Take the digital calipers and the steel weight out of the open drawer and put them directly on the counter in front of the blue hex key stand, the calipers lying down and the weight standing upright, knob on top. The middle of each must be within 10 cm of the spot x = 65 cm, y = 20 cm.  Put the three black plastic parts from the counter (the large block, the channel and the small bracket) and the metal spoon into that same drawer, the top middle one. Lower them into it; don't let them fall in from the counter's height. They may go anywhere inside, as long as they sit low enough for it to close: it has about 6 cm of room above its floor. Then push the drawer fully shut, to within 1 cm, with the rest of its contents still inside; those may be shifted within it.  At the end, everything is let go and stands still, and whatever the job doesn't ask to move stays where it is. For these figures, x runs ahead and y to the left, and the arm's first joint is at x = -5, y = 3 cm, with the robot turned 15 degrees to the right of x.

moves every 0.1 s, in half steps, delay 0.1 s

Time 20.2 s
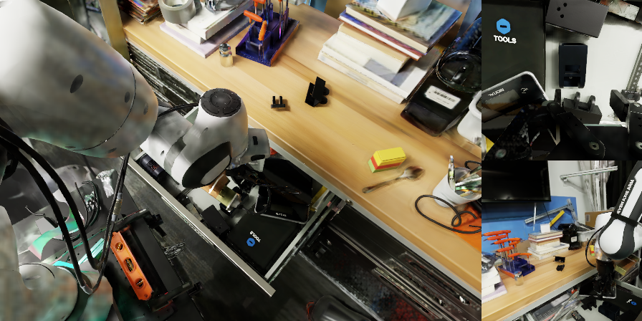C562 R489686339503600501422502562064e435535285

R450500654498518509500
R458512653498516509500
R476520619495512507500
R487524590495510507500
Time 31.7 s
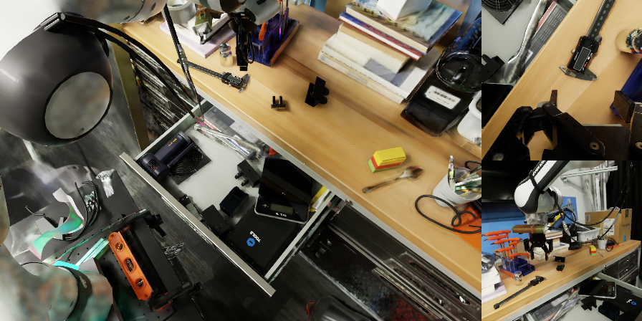C562 R499652411501600502501498600072e440550310

R541508445494408501500
R540508444494406499500
R540508444494406499500
R541508445493406497500
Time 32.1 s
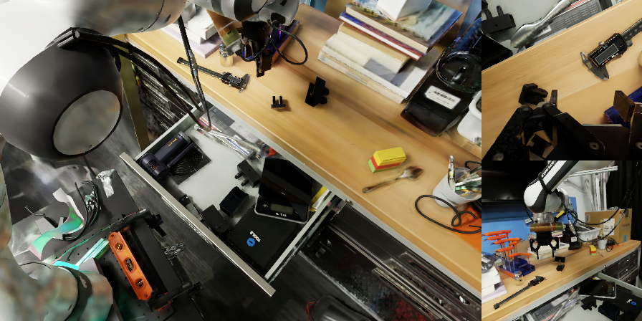C562 R505652406500600503456497590072e444550307

R541508445493406497500
R541508445493406497500
R541510447494408499500
R543510447494408499500
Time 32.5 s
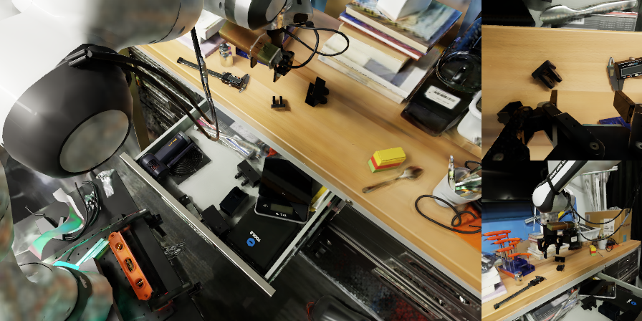C562 R512652399500600502420498560072e447550304

R540510452494414499500
R536510456496420499500
R526510467496440499500
R519508474496454499500
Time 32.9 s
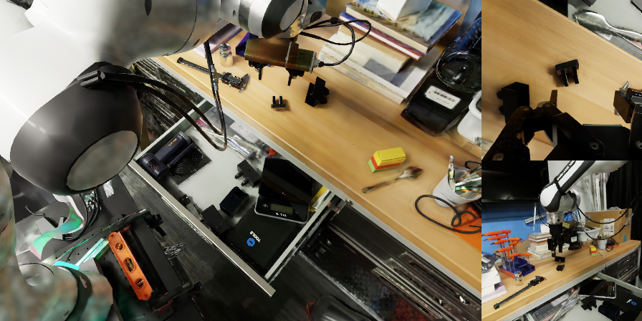C562 R518653394500600502402499522072e450550301

R509508482496472499500
R504506487494484499500
R502506489494492499500
R502506489494494499500
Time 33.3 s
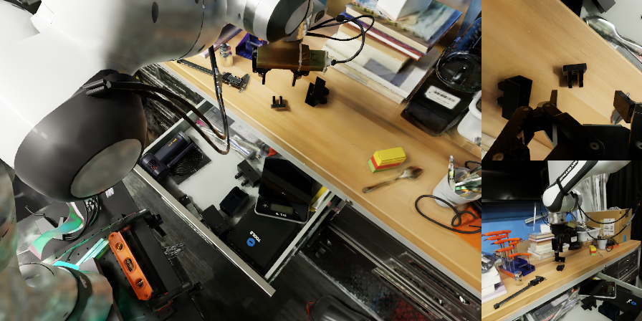C562 R520653392500600502400499508072e451550299

R502506489496496499500
R504506489
R502506491
R503504493
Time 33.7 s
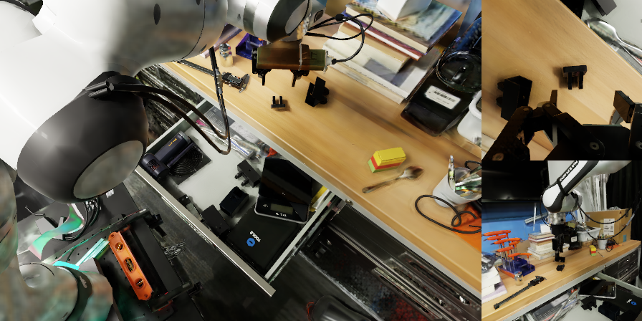C562 R520653392500600501400500506072e451551299

hold
hold
hold
hold
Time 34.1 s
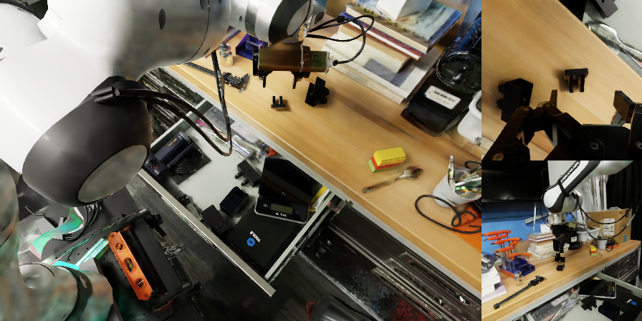C562 R520654391500600500400500506072e452551299

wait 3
R502522500500494500500
R506546497498488500500
R506576497500484500500
R506596499500484500500
R507596503504488499500
R509586502504490499500
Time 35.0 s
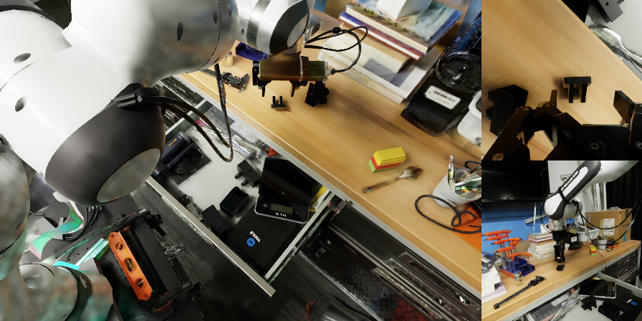C562 R520663390499600498400499502072e455554300

R511562502506492497500
R511542502506494497500
R509522502503494495500
R509510502503494495500
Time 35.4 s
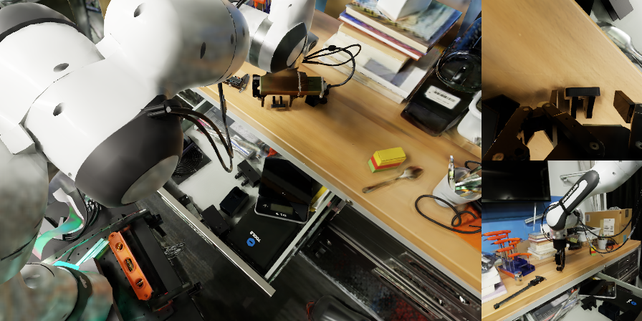C562 R520673390498600498400498500072e458558301

R509504502503494495500
R509504502503496495500
R509504502503496495500
R509504502503496495500
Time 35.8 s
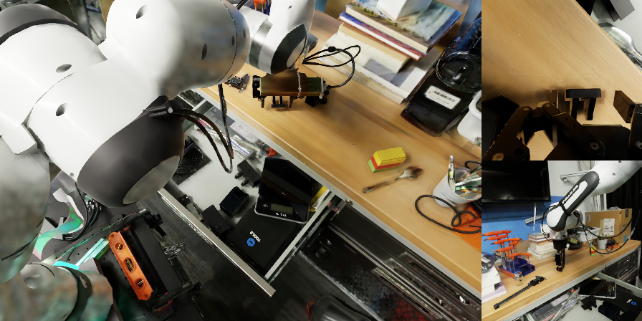C562 R520673390498600498400498500072e458559302

R506504501504496497500
hold
hold
R496498501
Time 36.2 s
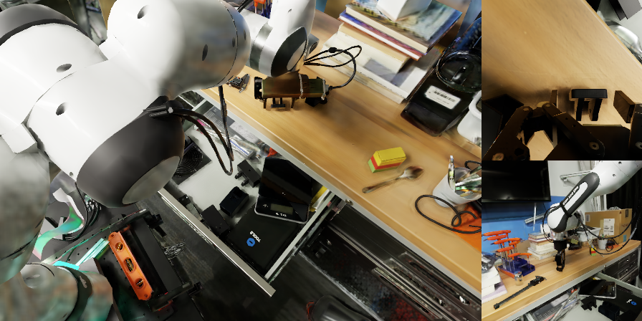C562 R521674390500600500400500498072e458559302

R496496501
R496496501
R496496499
R498496498
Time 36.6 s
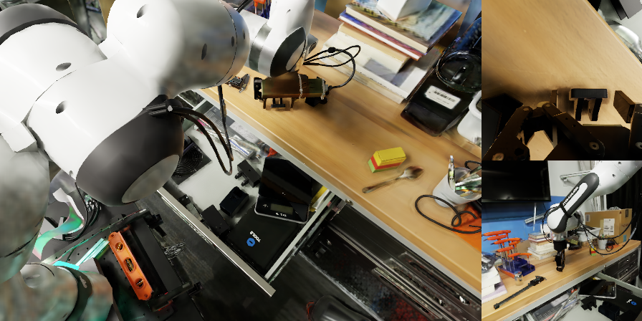C562 R521674390500600500400500498072e458559302

R498496498
R498496498
R498498498
hold
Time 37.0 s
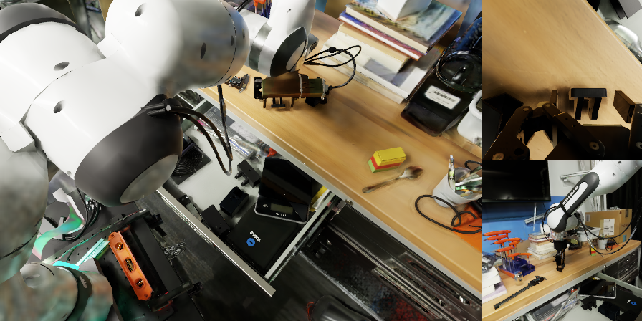C562 R521674390500600500400500498072e458558302

hold
hold
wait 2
R500500500500500500460
R500500500500500500460
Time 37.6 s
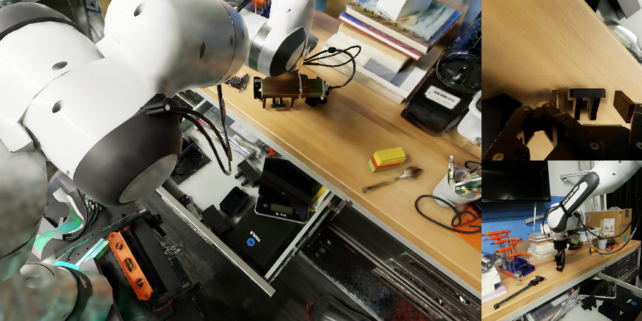C562 R521674390500600500400500498071e457558302

R500500500500500500460
R500500500500500500460
R500500500500500500460
R500500500500500500460
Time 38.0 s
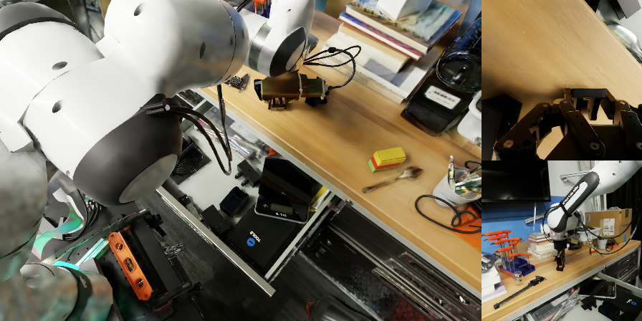C562 R521674390500600500400500498041e457558302

R498482500500500500460
R500462500500500500460
R482436491500504500490
R464418480498510500490
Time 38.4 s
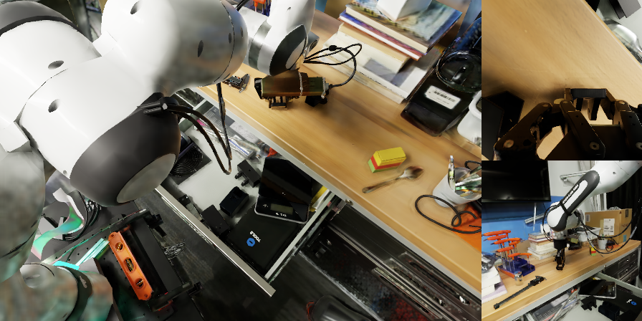C562 R521672391500600501400500499040e456557301

R421434458496534501490
R383458441496558503490
R349486423496578503490
R333502414498586498490
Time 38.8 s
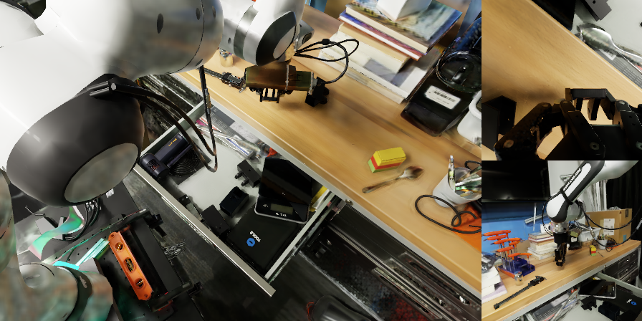C562 R512663387499600501401499515040e449548298

R336526411497584496490
R349544413497578496490
R380586423497558496490
R410622434499542496490
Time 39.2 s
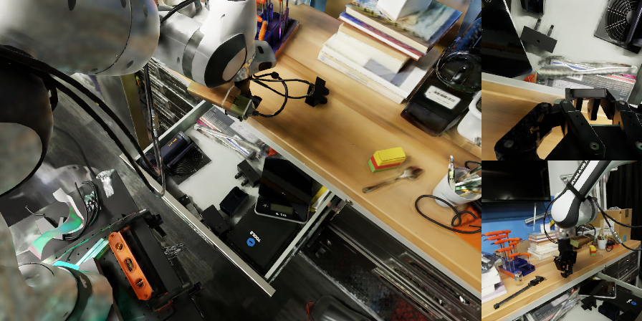C562 R489668376498600500414499551040e437539293

R445648456499526496490
R468662473499516496490
R485656495500508498490
R494648511
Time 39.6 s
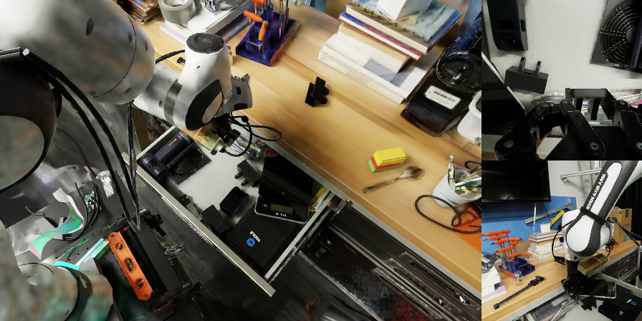C562 R480687367500600500422500563040e438540295

R499624518
R504606524
R507578527
R508558529
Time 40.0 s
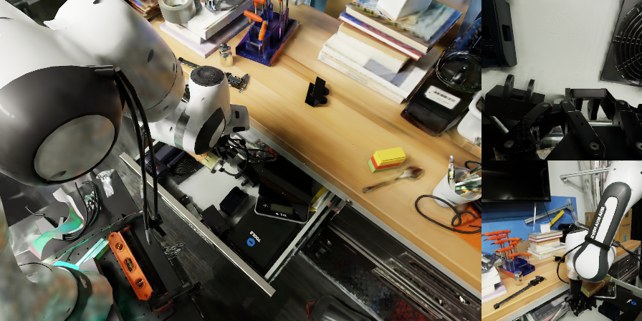C562 R478704365499600500423500563040e446548302

R508538529
R505524528
R505518526
R504514522
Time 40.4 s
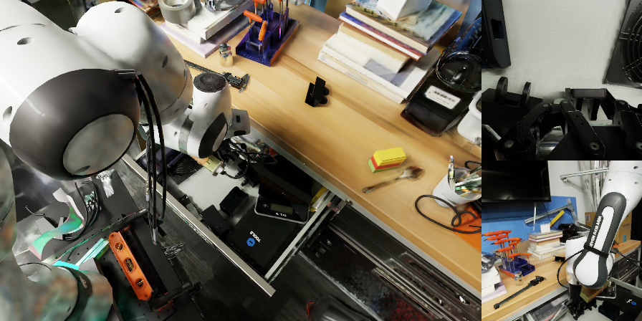C562 R479708366499600500423499563040e448552305

R504514522
R504514520
R501514518
R500512512
